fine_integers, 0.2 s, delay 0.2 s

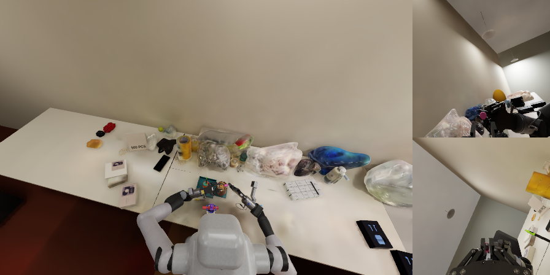R 409 -106 259, 49 75 44, 45 21 -87, 5. L 397 -35 244, 11 -91 40, -95 -22 -24, 27. Camera -42 72 1269, 65 -1 -76, 0 -100 2
40871,-10590,25874,-11315,1798,-7545,510,39722,-3537,24396,8786,-10170,17000,2745

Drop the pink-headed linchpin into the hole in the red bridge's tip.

40878,-10590,25866,-11304,1806,-7541,0,39892,-5668,25286,8849,-10136,17218,2712
